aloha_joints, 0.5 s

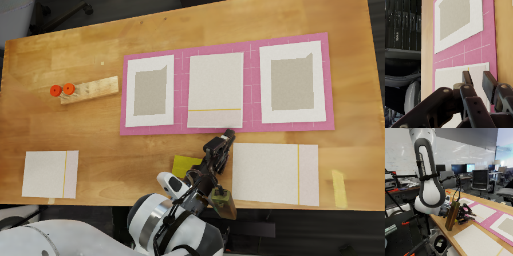R joints 16 29 -15 -150 -151 118 83, 503 -113 48, 81 -45 -38, -43 -1 -90, 16. Camera 425 -196 706, 15 26 -95, 2 -96 -26
[0.282, 0.506, -0.266, -2.616, -2.637, 2.052, 1.454, 0.19]

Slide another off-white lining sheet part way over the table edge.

[0.299, 0.505, -0.283, -2.615, -2.632, 2.060, 1.456, 0.18]
